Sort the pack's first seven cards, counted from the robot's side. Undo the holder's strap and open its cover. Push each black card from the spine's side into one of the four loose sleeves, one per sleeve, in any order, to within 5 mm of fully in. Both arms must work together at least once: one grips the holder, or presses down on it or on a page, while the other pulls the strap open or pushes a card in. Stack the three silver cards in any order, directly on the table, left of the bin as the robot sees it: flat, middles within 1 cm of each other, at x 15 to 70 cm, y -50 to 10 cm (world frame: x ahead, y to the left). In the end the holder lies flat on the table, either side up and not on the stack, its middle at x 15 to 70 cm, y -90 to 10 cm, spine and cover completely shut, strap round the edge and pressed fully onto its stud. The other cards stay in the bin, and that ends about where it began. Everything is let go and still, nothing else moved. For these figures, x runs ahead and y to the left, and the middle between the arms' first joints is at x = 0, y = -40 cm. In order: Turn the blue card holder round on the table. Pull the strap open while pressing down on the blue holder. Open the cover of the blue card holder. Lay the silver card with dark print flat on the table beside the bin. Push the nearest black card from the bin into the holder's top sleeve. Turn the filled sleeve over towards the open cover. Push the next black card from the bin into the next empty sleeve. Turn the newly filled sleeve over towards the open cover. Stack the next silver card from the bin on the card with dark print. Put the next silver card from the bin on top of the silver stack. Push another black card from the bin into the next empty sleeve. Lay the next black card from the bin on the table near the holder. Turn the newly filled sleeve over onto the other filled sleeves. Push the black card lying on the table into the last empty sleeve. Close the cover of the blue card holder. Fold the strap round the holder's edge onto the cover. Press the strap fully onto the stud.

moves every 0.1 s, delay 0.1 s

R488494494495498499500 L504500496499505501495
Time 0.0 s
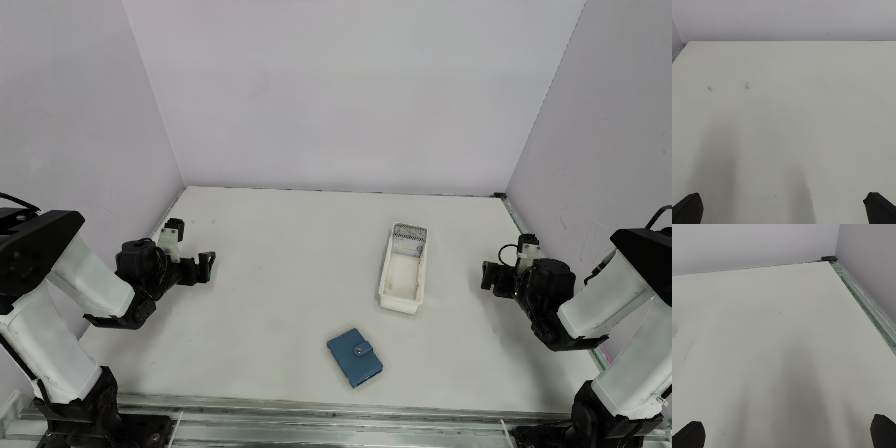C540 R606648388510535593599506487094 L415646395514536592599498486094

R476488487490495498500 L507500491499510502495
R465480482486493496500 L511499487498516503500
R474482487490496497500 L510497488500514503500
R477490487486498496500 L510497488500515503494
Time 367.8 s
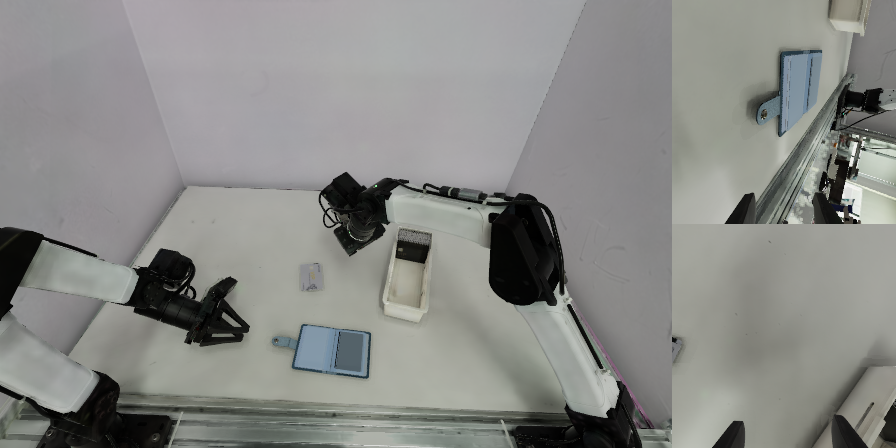C540 R518641404500584554580468550044 L456650342588548493548412496034

R530492505495485490500
R535491507495484489495
R538490508495483488495
R530491505495485490500
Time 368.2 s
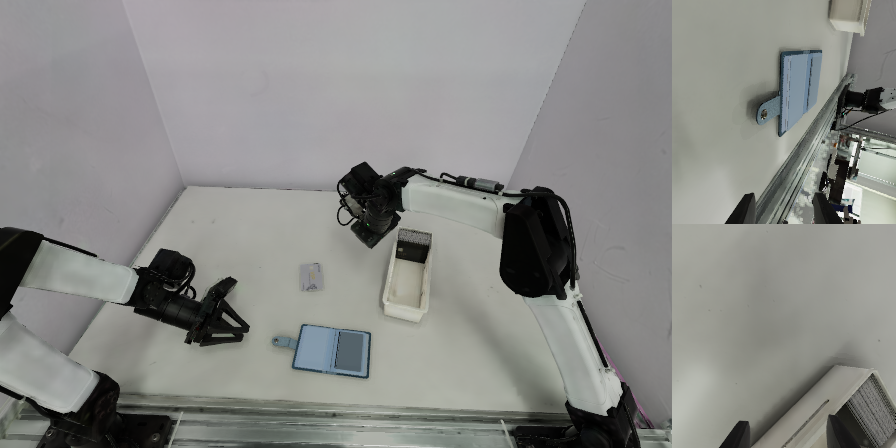C540 R529639407503587549568462563039 L456650342588548493548412496034

R535492507495485489494
R537493508494483488494
R530493506496485490500
R533493507496485490495
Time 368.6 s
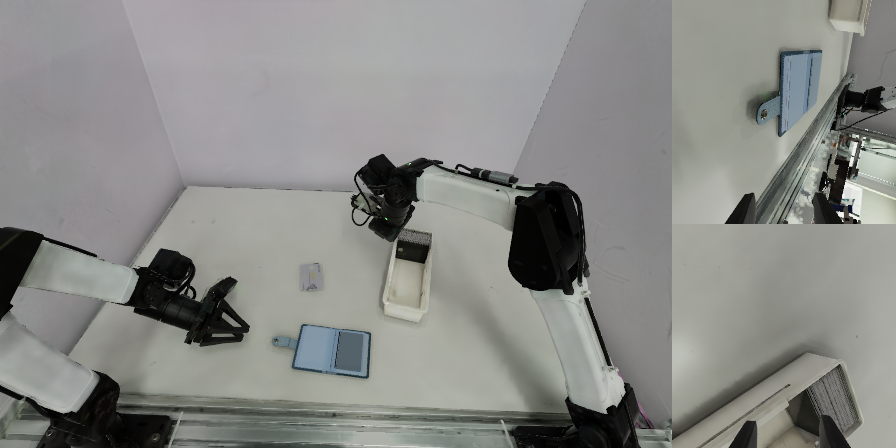C540 R540639410507589545554459573033 L456650342588548493548412496034

R531493507497485490495
R529495506496485491500
R522498503497489493500
R519500503497491494495
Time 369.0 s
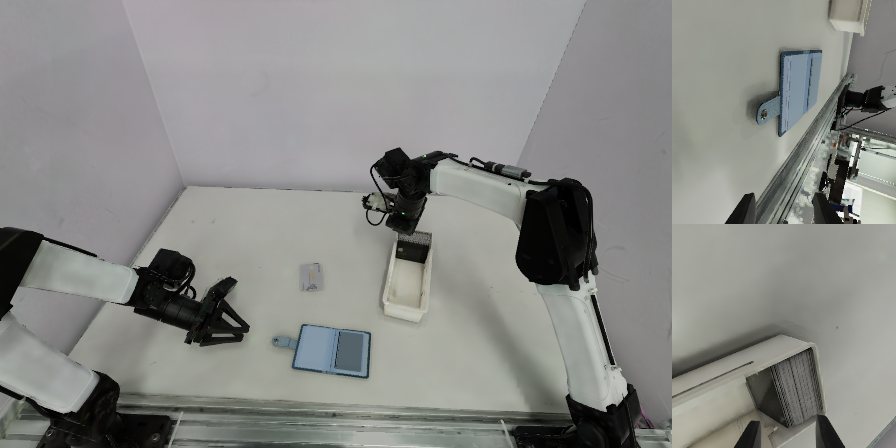C540 R547638412510590543542457580029 L456650342588548493548412496034

R515501501497492495495
R515501501497493496500
R516502502498494497500
R515502502498495497500
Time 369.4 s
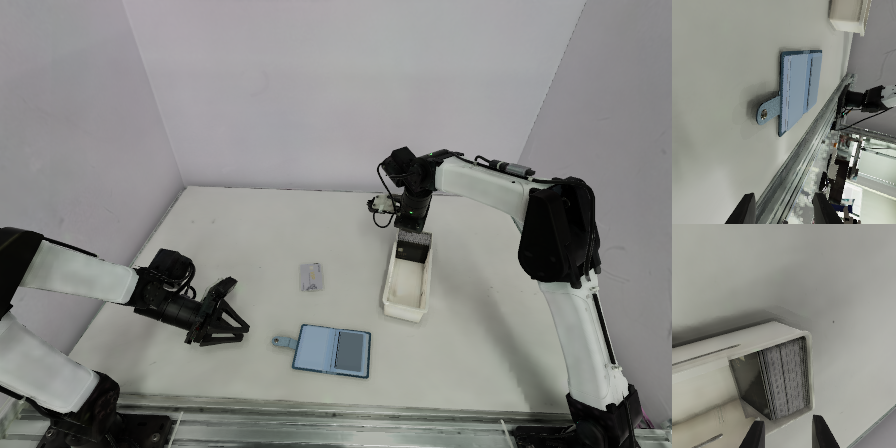C540 R551638413512590542533457584025 L456650342588548493548412496034

R513502502498496498500
R510499503499496499500
R509500503499496499500
R509500502500497499500
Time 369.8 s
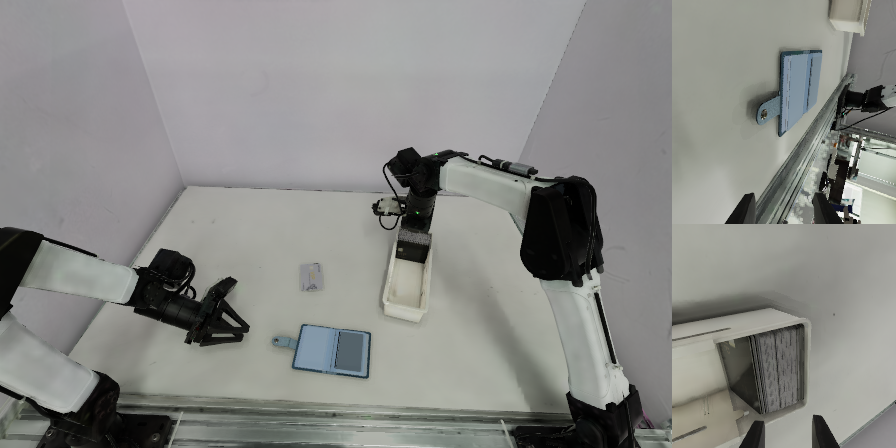C540 R554639414514590541528457586025 L456650342588548493548412496034

R506500501
R504500500
R502497501
R502496502
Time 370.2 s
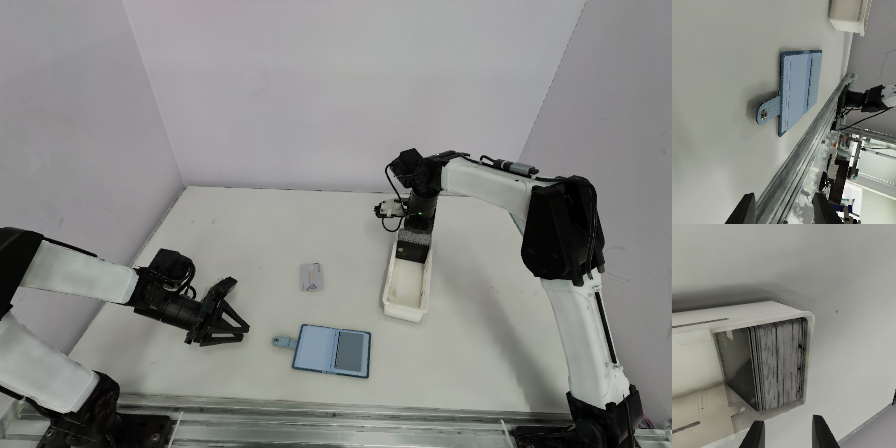C540 R555640413515591540525458587025 L456650342588548493548412496034

R502496502
R501496502
R500496503
R499498502
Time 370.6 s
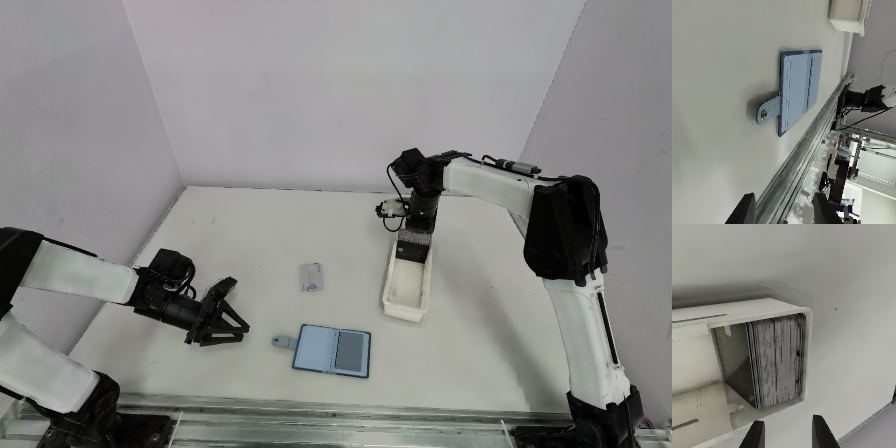C540 R556639414514590541525457587025 L456650342588548493548412496034

hold
R499502500
hold
hold
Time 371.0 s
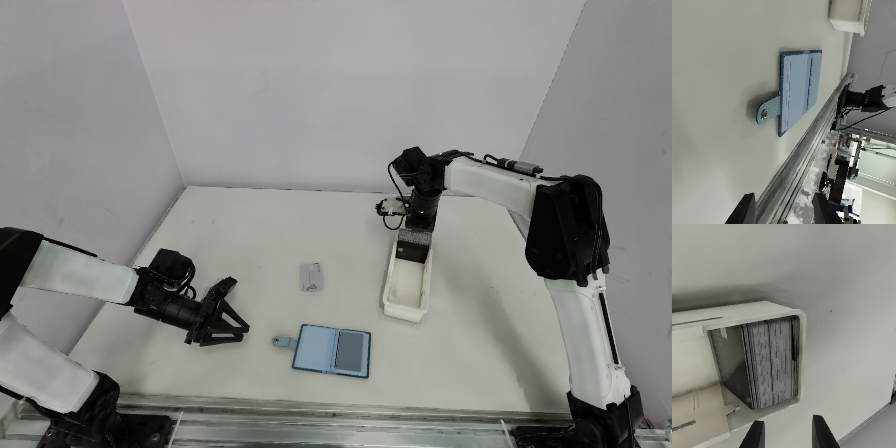C540 R556639414513590541526457586025 L456650342588548493548412496034

hold
R499511498
R498520498
R498525497499499500500
R496522499
R495514502
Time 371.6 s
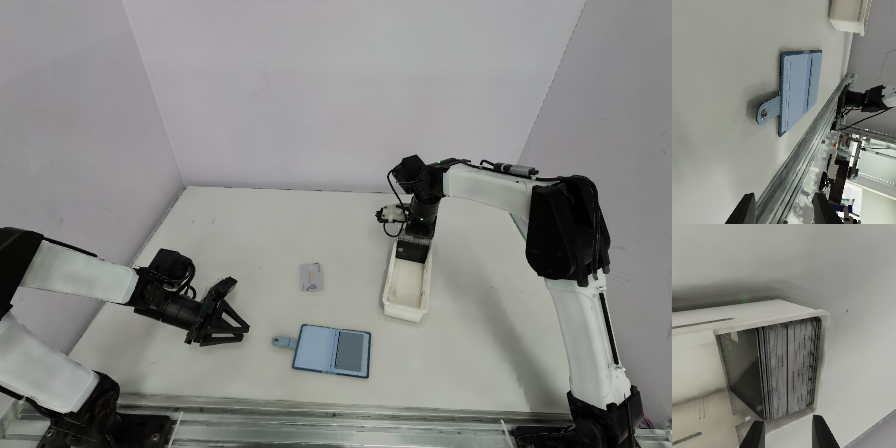C540 R557646412514591539525458587025 L456650342588548493548412496034

R495511503
R495511503
R496510501
R497512500
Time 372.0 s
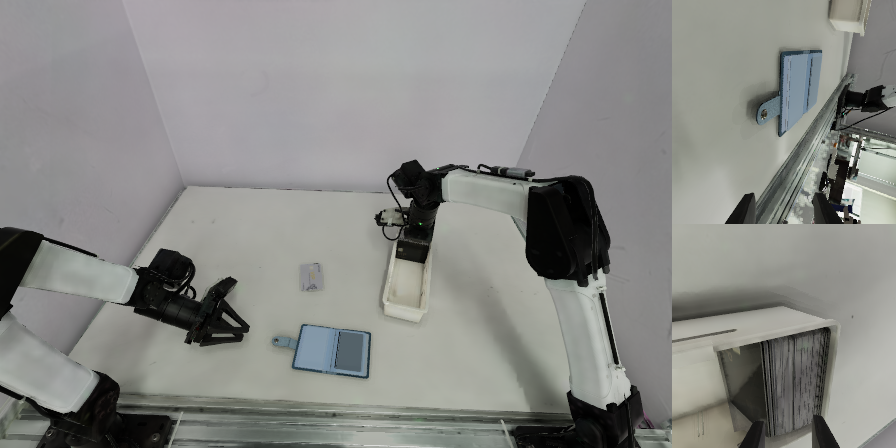C540 R556648413513590541526457587025 L456650342588548493548412496034

R497513500
R497514500
R497512501
R498511502
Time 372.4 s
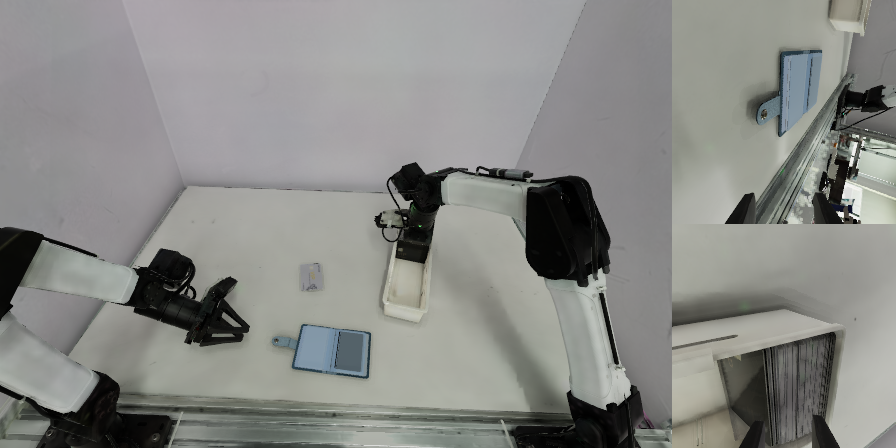C540 R556649414512590542526457586025 L456650342588548493548412496034

R499512502
R499513502
R500513502
R500513501
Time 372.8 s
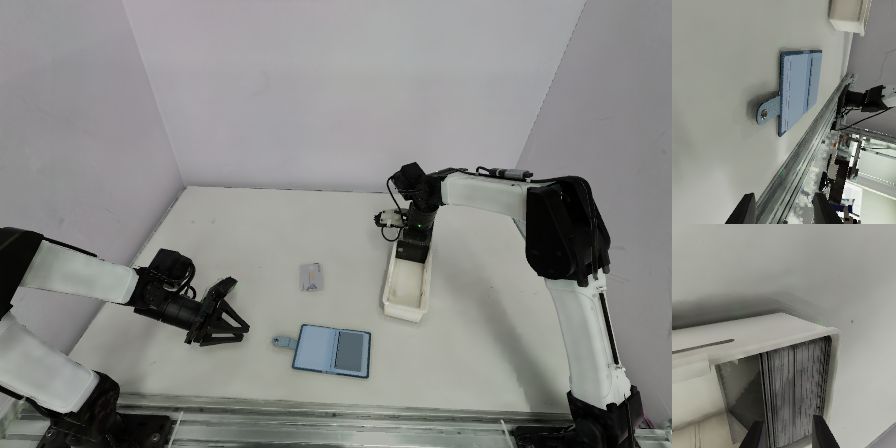C540 R555648414512590542526456586025 L456650342588548493548412496034

R500513501
R500513501
R500513501
R500513501
R500512501
R499507501
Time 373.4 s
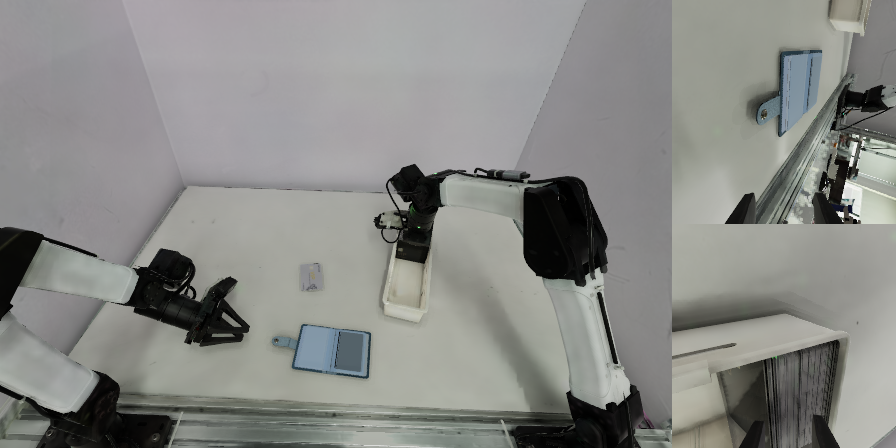C540 R556652414513591540525458587025 L456650342588548493548412496034

R499500502
R499496502
R499496502
R499496502
R498496502
R499497502
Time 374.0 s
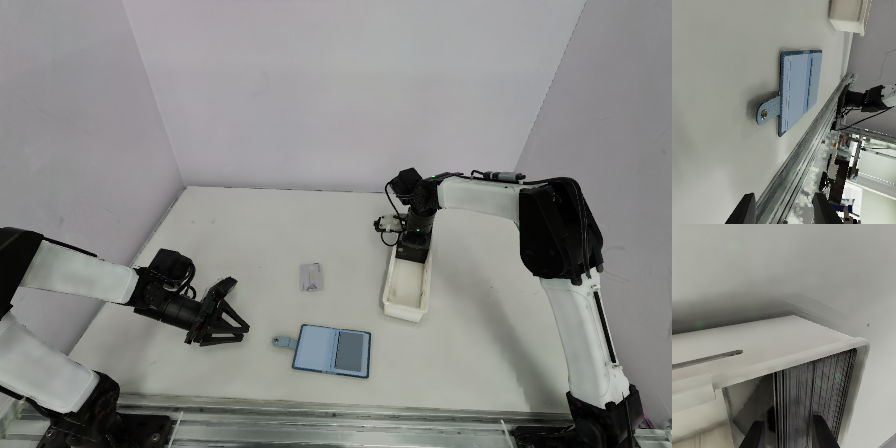C540 R556652414513591540525458587025 L456650342588548493548412496034

R499498501
hold
R500500499500500500494
R500500500500500500494
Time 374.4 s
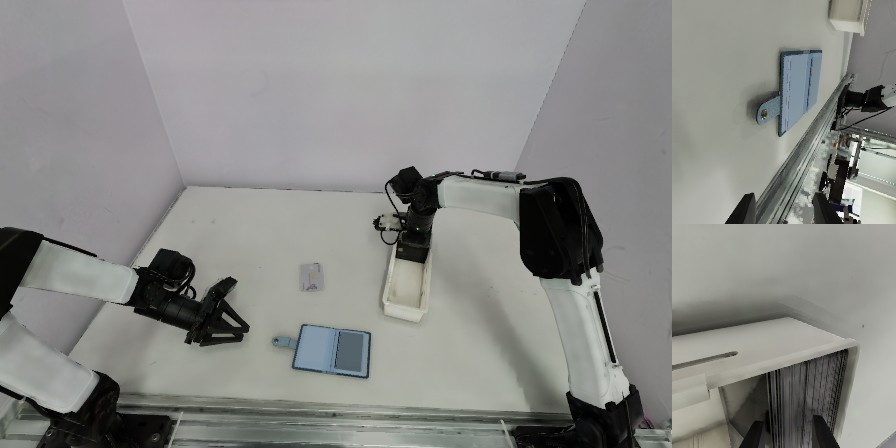C540 R556652414513591541525457587023 L456650342588548493548412496034

R500499499500500500492
R500498499500500500495
R500497499500500500492
R500495499500500499494
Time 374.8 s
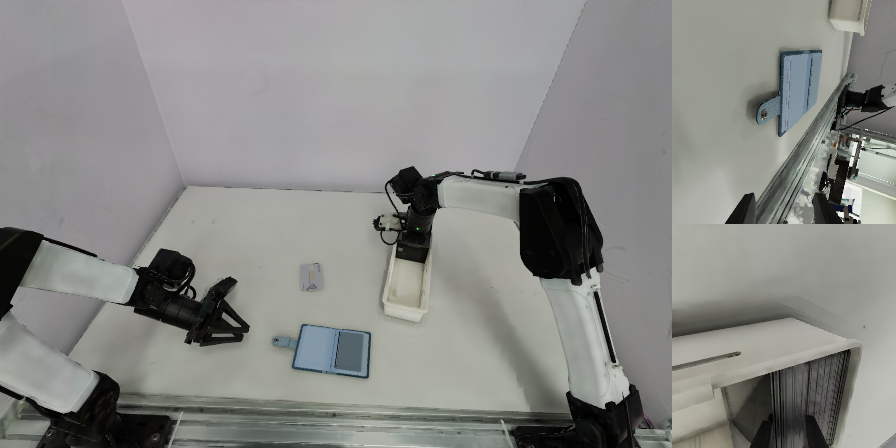C540 R555652414512591540525458587014 L456650342588548493548412496034

R501495499501500499493
R501494500
R501494500501500499491
R501494500501500499495
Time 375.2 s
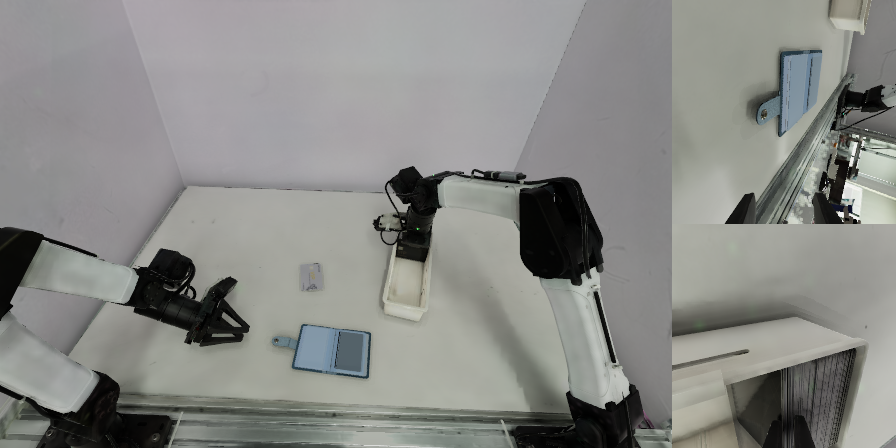C540 R555652414512591540525459587001 L456650342588548493548412496034

R500494501
R501494501
R501494500
R501496499
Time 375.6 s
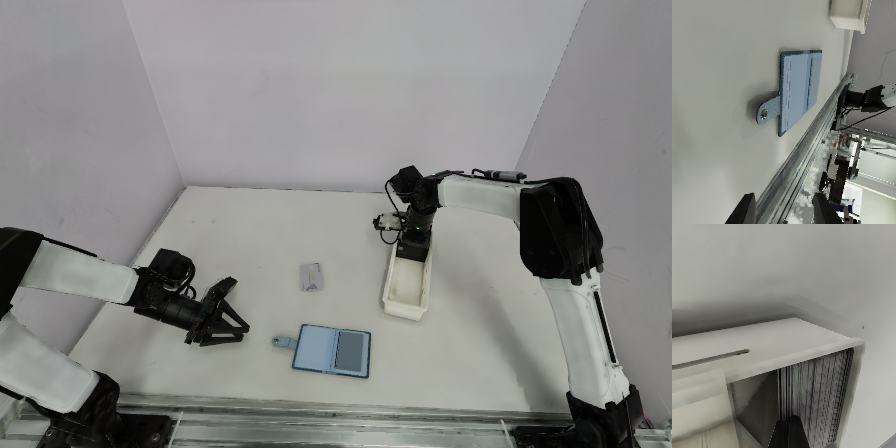C540 R555651414512591540525458587000 L456650342588548493548412496034

R501497499
R501497498
R500497498
R500498499
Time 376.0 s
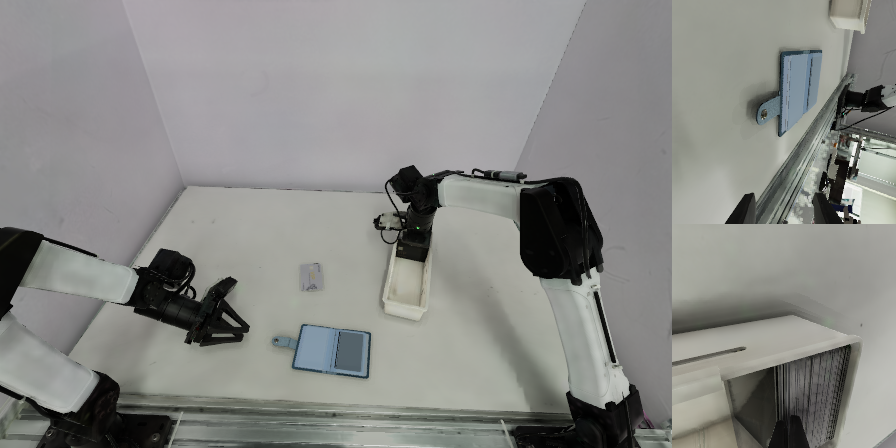C540 R556651414513591540525458587000 L456650342588548493548412496034

R500497499
R500497500
R500498500
R500497500
R499497500
R499497500
R499498500
R500497501
R500498501
hold
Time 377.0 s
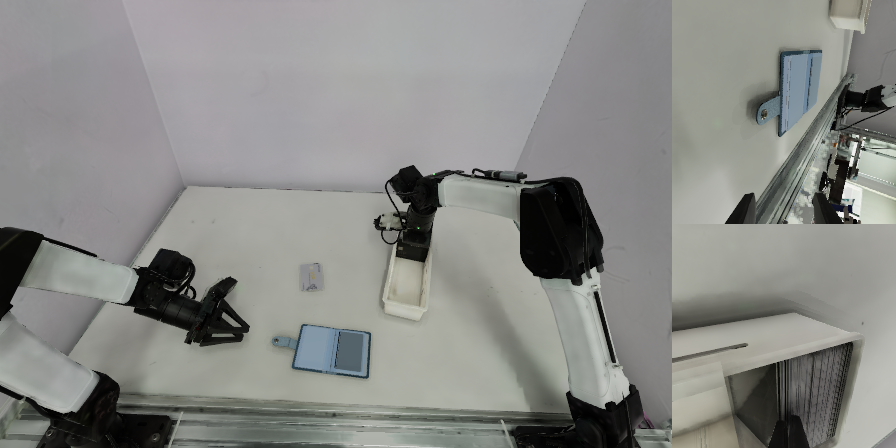C540 R556651414513591540525458587000 L456650342588548493548412496034

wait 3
R500501500
R500502500
R499502499500500500514
R499502498500500500510
R499501497500500500515
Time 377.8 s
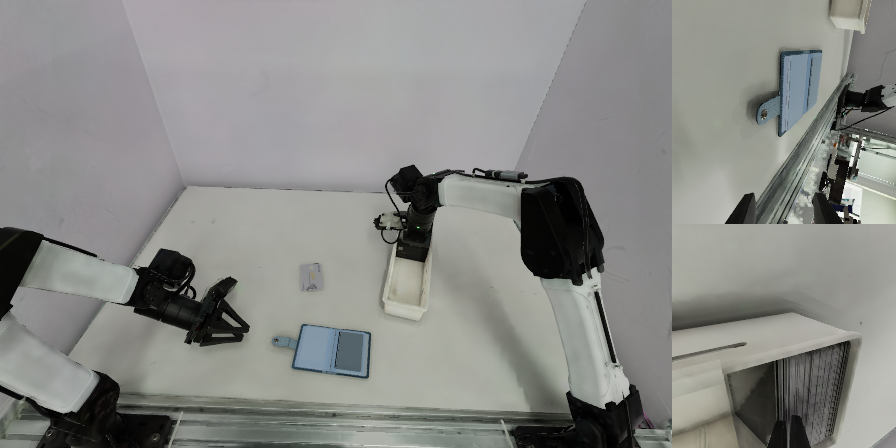C540 R556651414513591540525458587011 L456650342588548493548412496034

R499500496500501500505
R499497494500500500510
R499495492500500500506
R499488494499500500505
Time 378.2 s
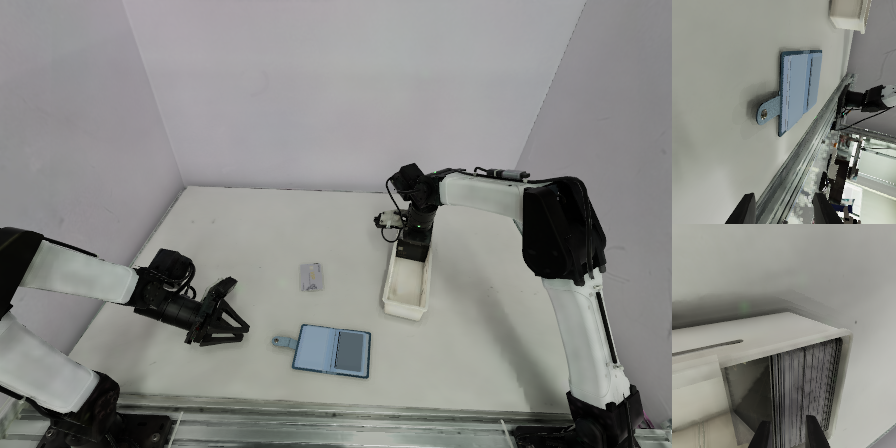C540 R556648414512590542526456586021 L456650342588548493548412496034

R500483495
R501480497
R500475501
R501484499
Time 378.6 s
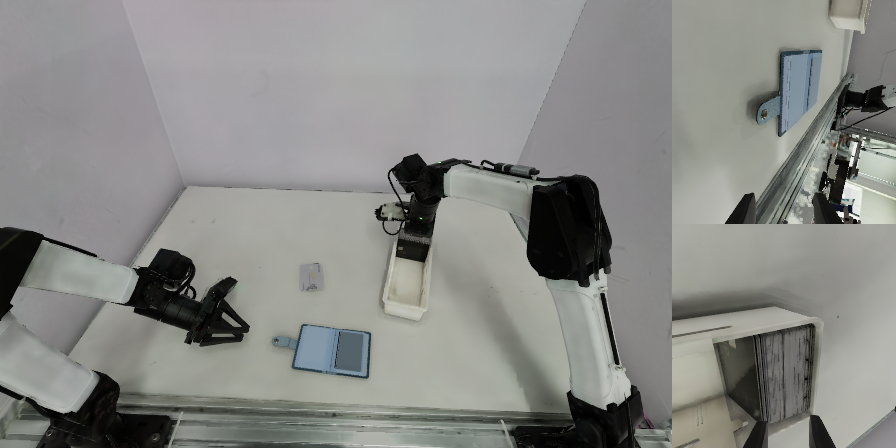C540 R555640415511589543526455586021 L456650342588548493548412496034

R503497496497500498500
R503510493495500498500
R503513493495500498500
R503512495496500498500
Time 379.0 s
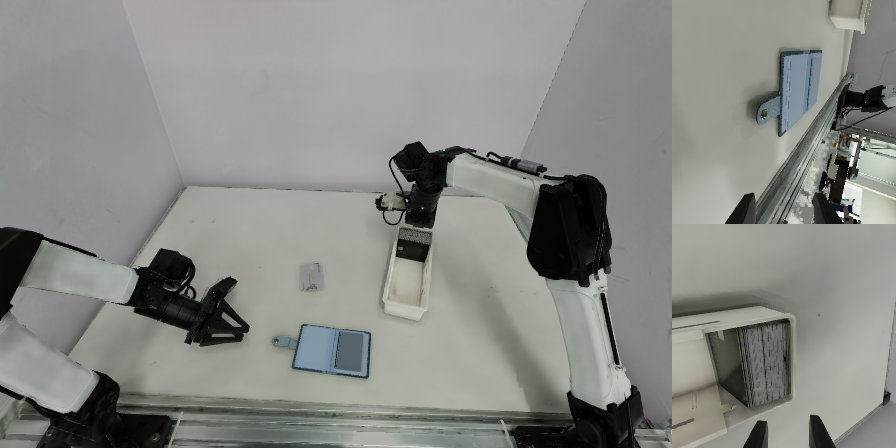C540 R555637415511589543526455586021 L456650342588548493548412496034

R502512496496500498500
R501511496497500498500
R501511497497500499500
R501510498
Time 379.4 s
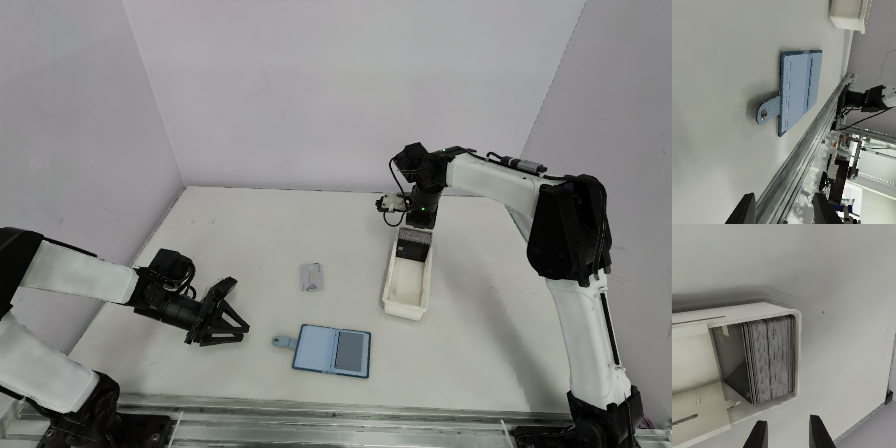C540 R556637415512590542526456586021 L456650342588548493548412496034

R501510499
R500509499
R500509498
R500509499
R500507499
R500504499
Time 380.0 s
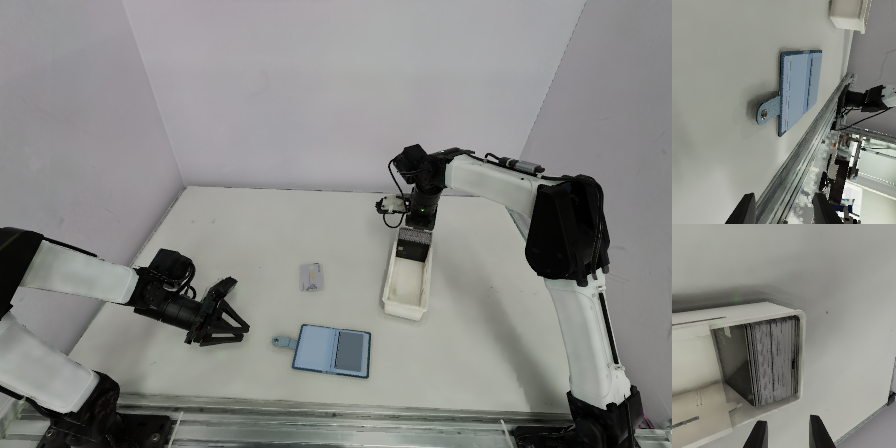C540 R556639414513590541525457587021 L456650342588548493548412496034

R500502499
hold
hold
hold
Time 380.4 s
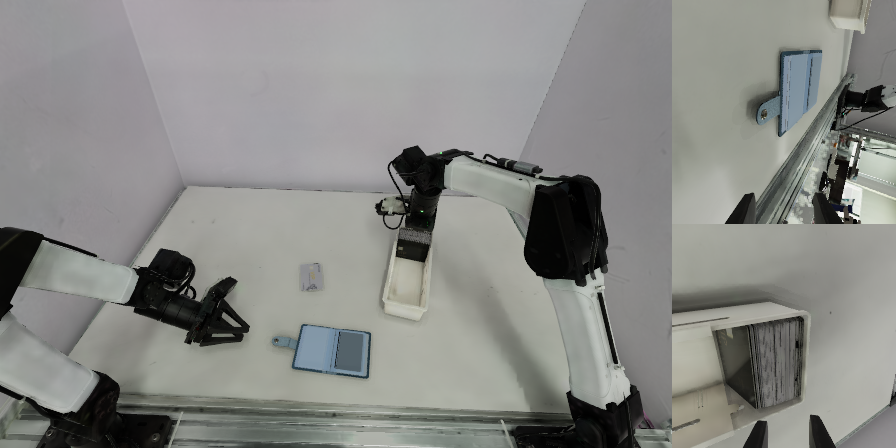C540 R556639414513591541525457587021 L456650342588548493548412496034

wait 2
R500510500
R499518500
R499524501
R497519505503500501500
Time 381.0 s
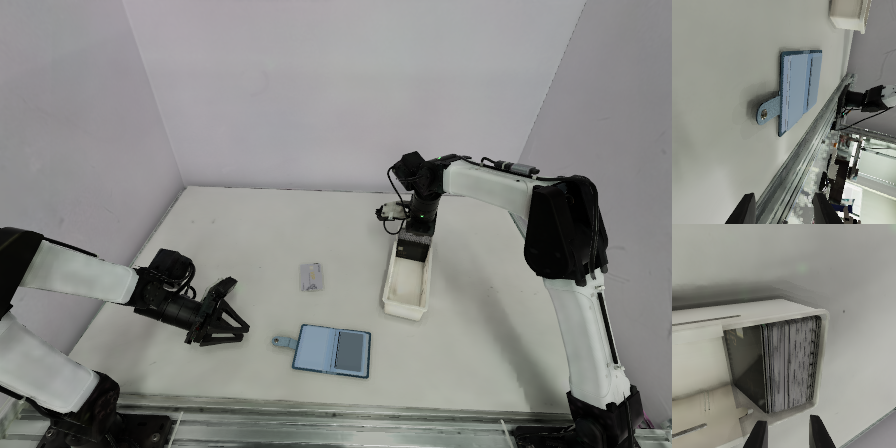C540 R557645412514592538524460588021 L456650342588548493548412496034

R495511509504500502500
R495508509504500502500
R496507509504500502500
R497506507503500501500
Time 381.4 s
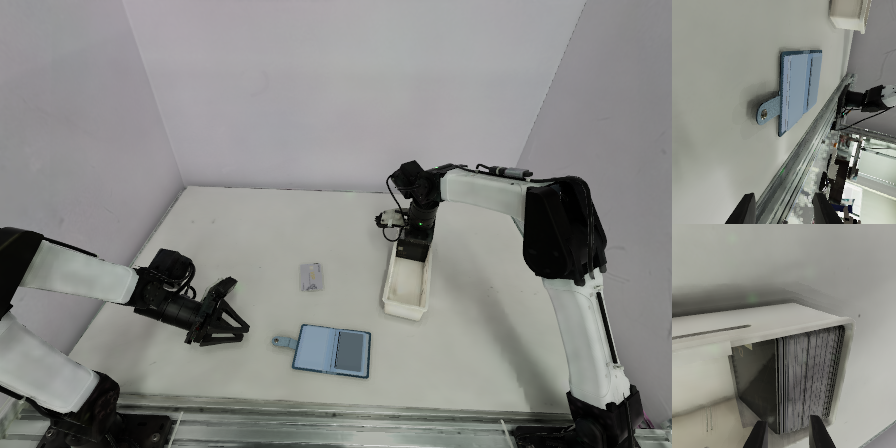C540 R556648413513591539525459588021 L456650342588548493548412496034

R497507506
R497506506503500501500
R498506506503500501500
R499505507
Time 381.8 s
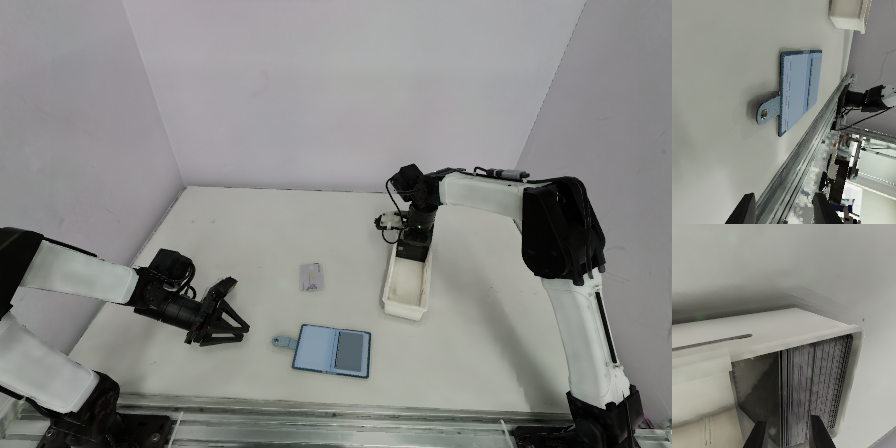C540 R556651413513591539525459588021 L456650342588548493548412496034

R498502508
R498501510503500501500
R498501509
R498500509
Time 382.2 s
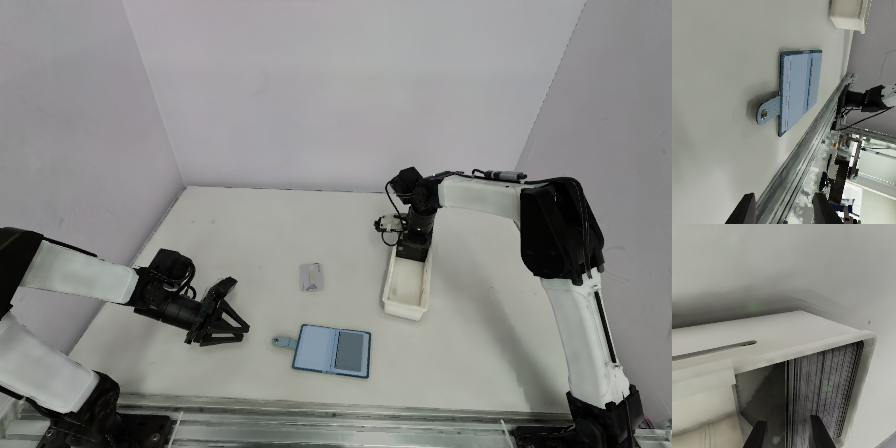C540 R556653413513591539524459588021 L456650342588548493548412496034

R498498509503500501500
R498497509503500501500
R498497509503500501500
R498497509503500501500
R498497508503501501500
R498497508
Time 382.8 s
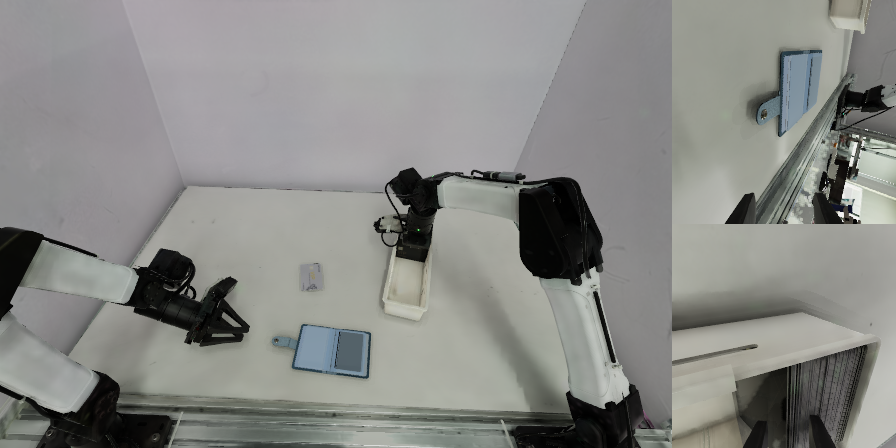C540 R556653413513591539524459588021 L456650342588548493548412496034

R499497506
R500497505
R501497503
R501497501
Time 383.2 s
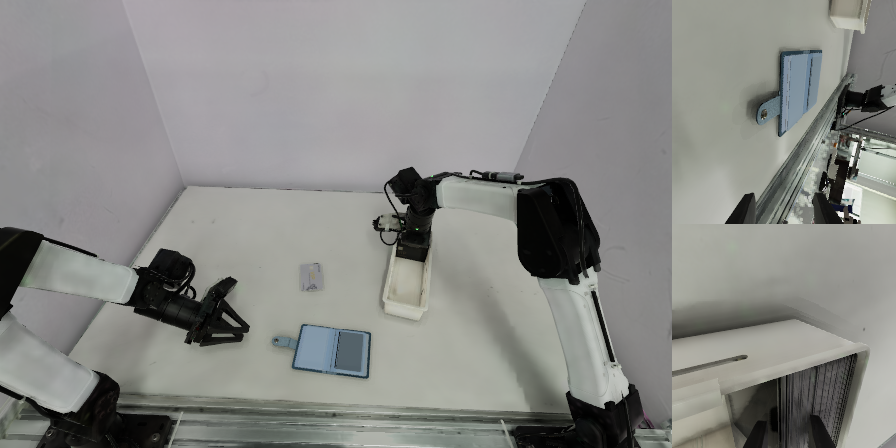C540 R555653415513590541524457587021 L456650342588548493548412496034

R501497500
R501498500
R501498500
R501498500
R501498500
R501498499
R501499499
R501499499
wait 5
R500500499
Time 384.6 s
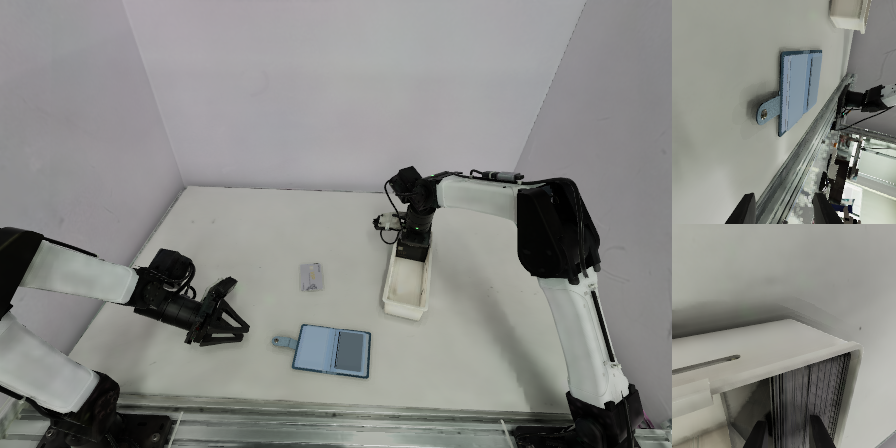C540 R556652415513590541525457587021 L456650342588548493548412496034

hold
R500498500500500501493
R500497500500499500493
R500496500500499500490
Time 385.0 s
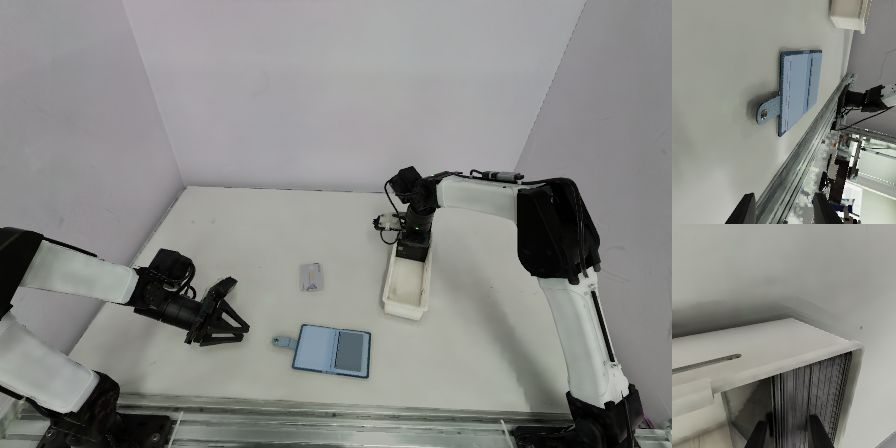C540 R556652415513590541525457587015 L456650342588548493548412496034

R500495501500499501494
R500495502500499501493
R499495502
R499495503501500501491
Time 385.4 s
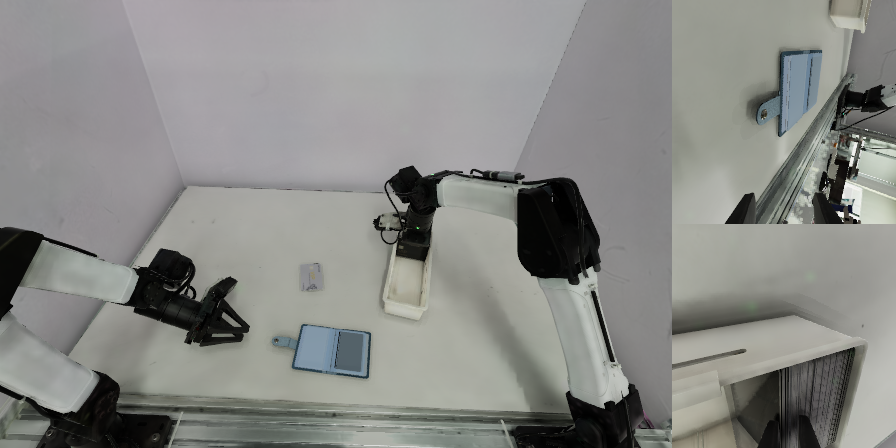C540 R556652415514591540525458587005 L456650342588548493548412496034

R499496503501500501495
R499496504
R499497503
R500498503
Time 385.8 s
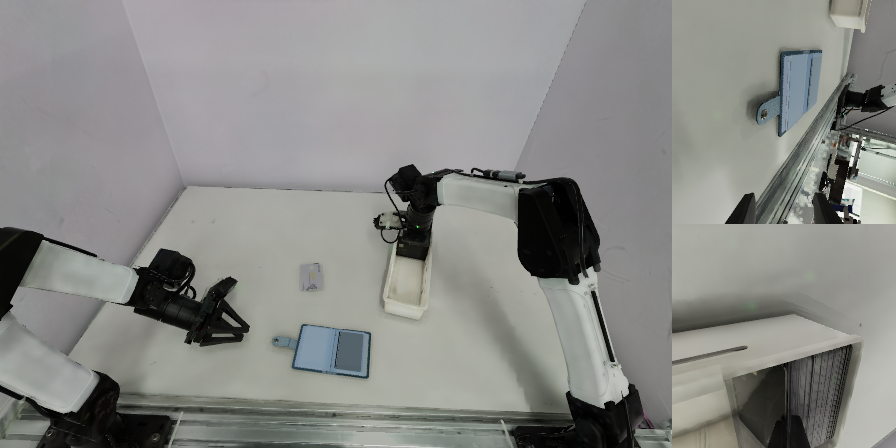C540 R556651415513591540525458587001 L456650342588548493548412496034

R500499502
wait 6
R499501501
R500502501
R499502500501499500514
R499502499501499500510
R498501497501499500514
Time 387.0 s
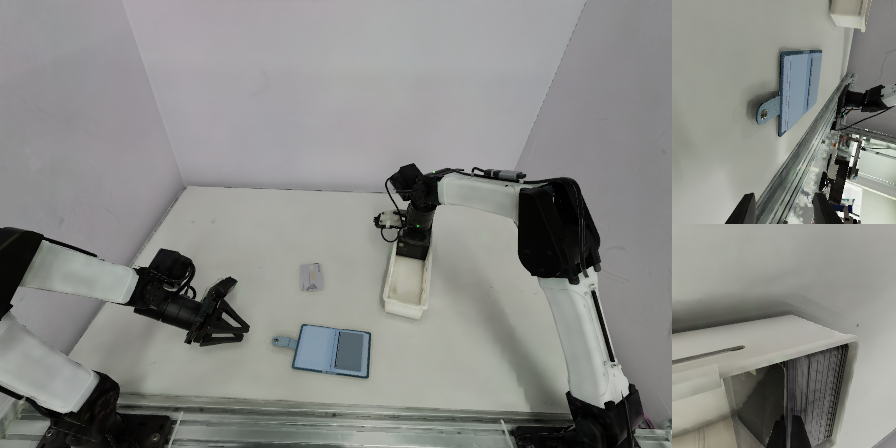C540 R556651416512590541526457586011 L456650342588548493548412496034

R499501492499499499505
R498499488498499499510
R498496485498499498507
R499486487498499498505
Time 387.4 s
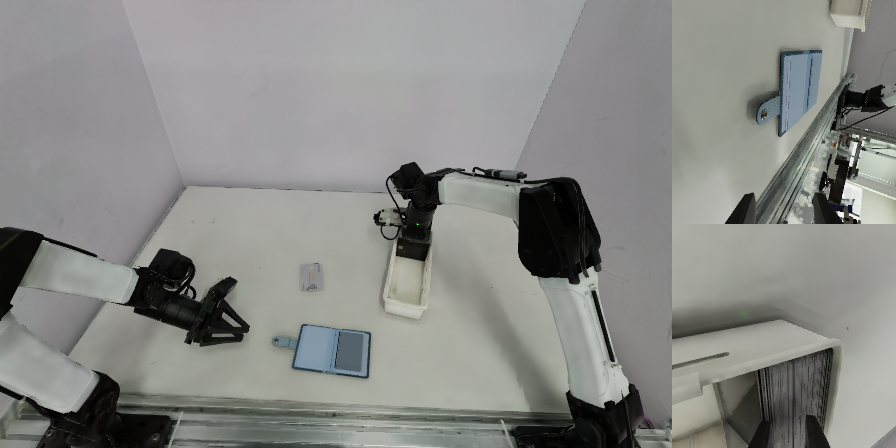C540 R556650417512590543526456586021 L456650342588548493548412496034

R499477488497499498500
R501468490
R499459494
R499469492
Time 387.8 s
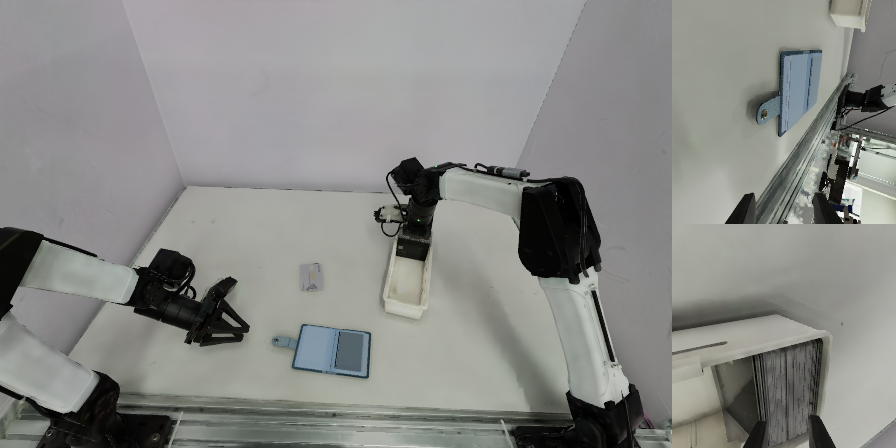C540 R555642418511589543527455585021 L456650342588548493548412496034

R502483488497499498500
R503495485496499497500
R503498485496499498500
R502498487497499498500
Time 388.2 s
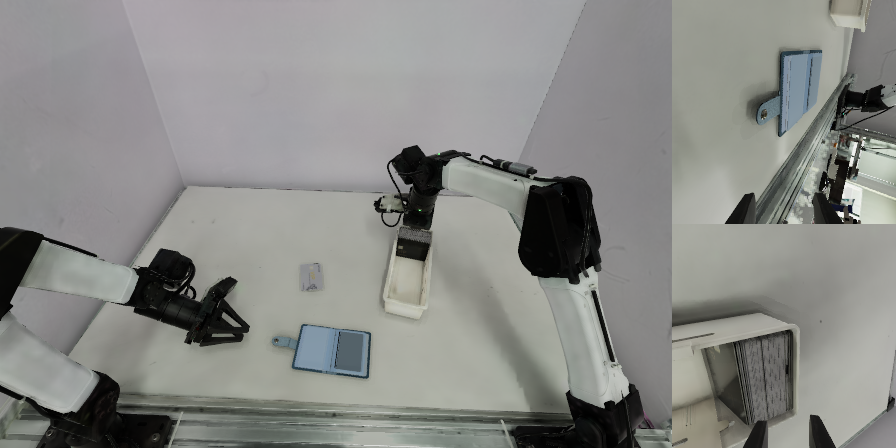C540 R555640418512590543526456586021 L456650342588548493548412496034

R502498487497499498500
R501498488497499498500
R501497490
R500498494
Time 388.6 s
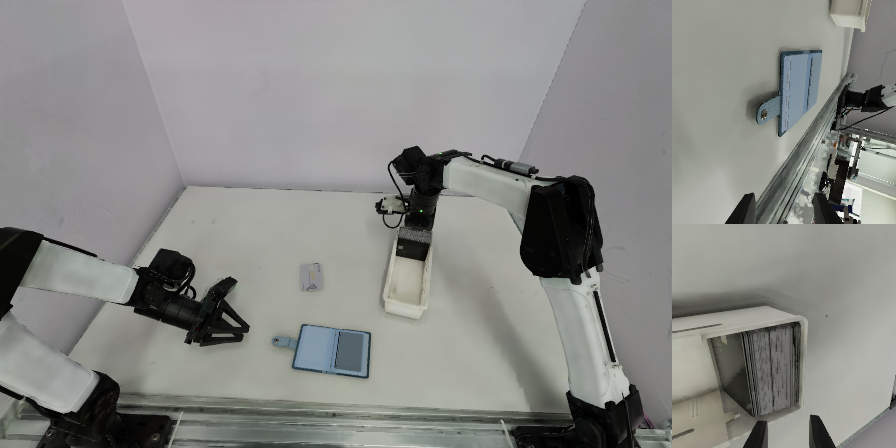C540 R556640416513590541526457587021 L456650342588548493548412496034

R500500497
R499502499
R498502500
R498502500
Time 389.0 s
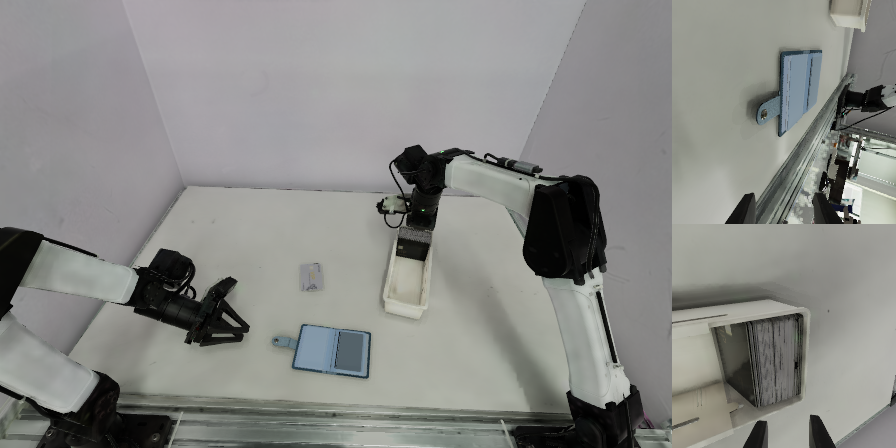C540 R556639415513591541526457587021 L456650342588548493548412496034

R498502500
R498502500
R498502500
R498502500
R499502500
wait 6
R499511502500500500506
R499520503500500500506
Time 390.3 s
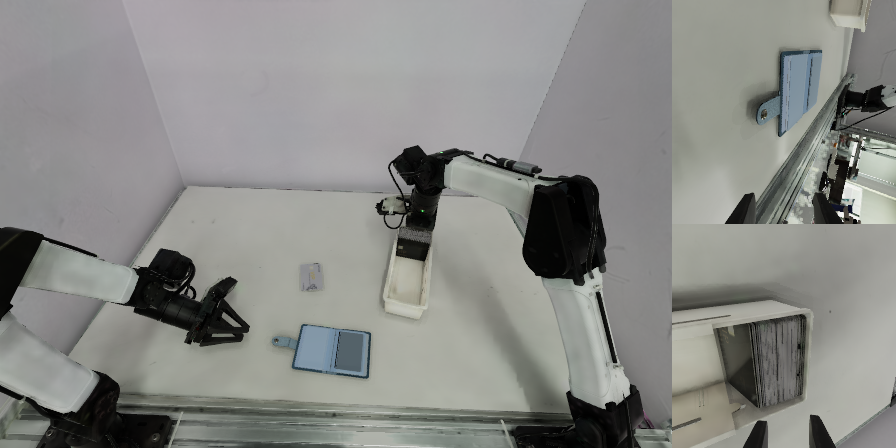C540 R556640415513591540525458587023 L456650342588548493548412496034

R499525503
R498524504
R497521505
R497519505
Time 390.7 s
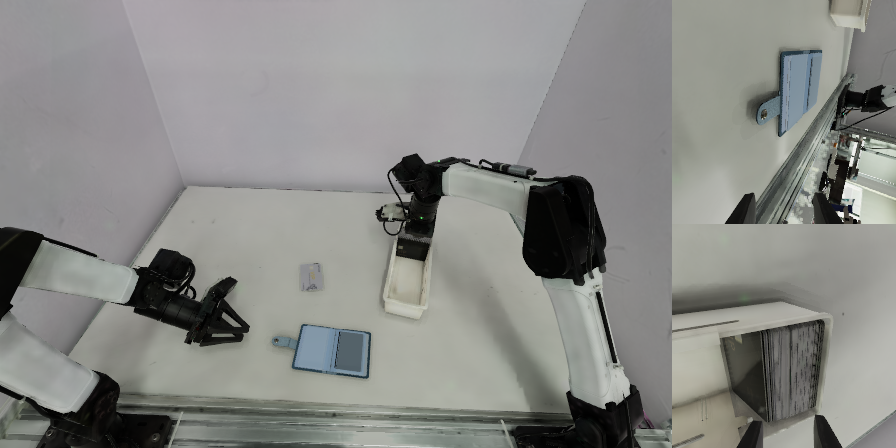C540 R556645415513591540525458587027 L456650342588548493548412496034

R498517504
R498517503
R498517503
R499519502
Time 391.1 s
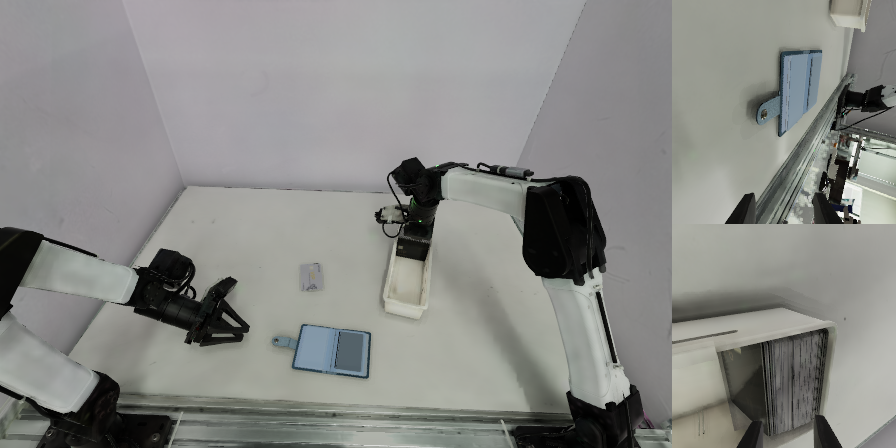C540 R556647415512590541526457586027 L456650342588548493548412496034

R500519502
R500518503
R500516505
R501516505
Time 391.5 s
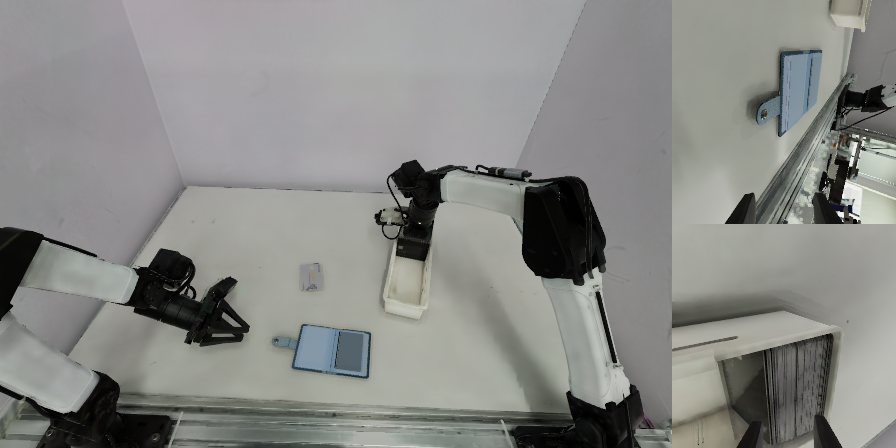C540 R556648415512590542526456586027 L456650342588548493548412496034

R501514505
R501512505
R501510505
R501509505
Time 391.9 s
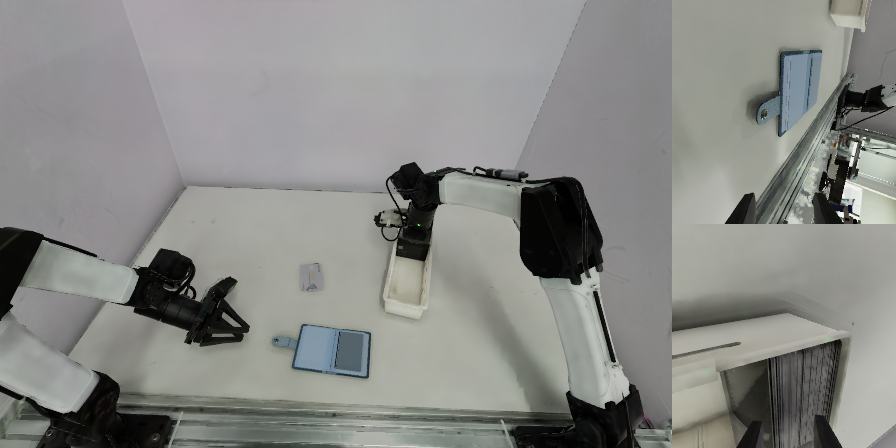C540 R556650415513590541525457587027 L456650342588548493548412496034

R501509505
R501509504
R501508504
R500502504
R499497504
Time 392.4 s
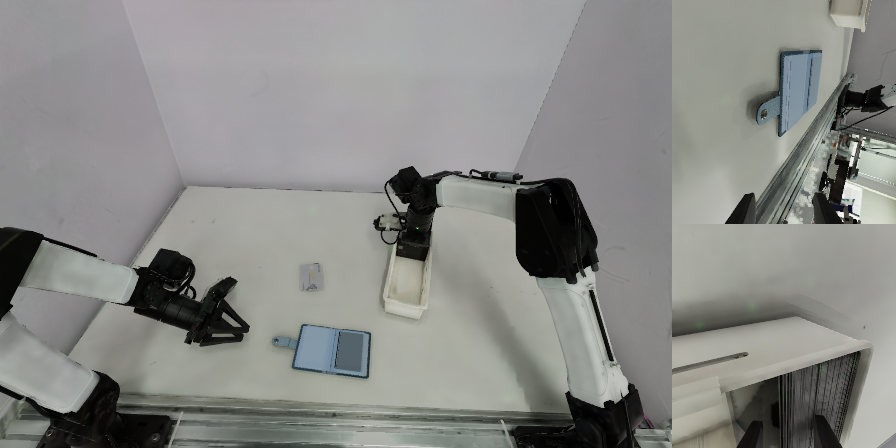C540 R556653415514591540525458587027 L456650342588548493548412496034

R498497504
R499497503
R500496502
R500496501501500501492
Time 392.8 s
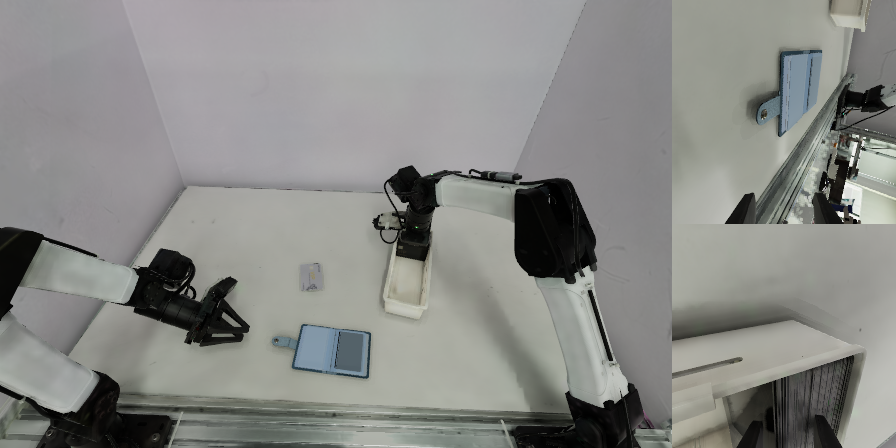C540 R555652416513591540525458587027 L456650342588548493548412496034

R500495501500500501492
R501495500500500501488
R501494499500500500493
R501495499500500500490
